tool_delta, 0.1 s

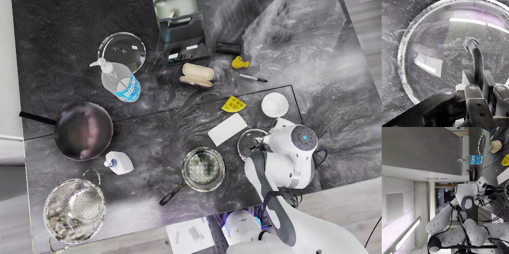R 279 872 44, -2 100 -2, -94 -3 -34, 10. Camera 935, -2 99 15, 100 2 0

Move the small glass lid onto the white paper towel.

R499490500504498497491
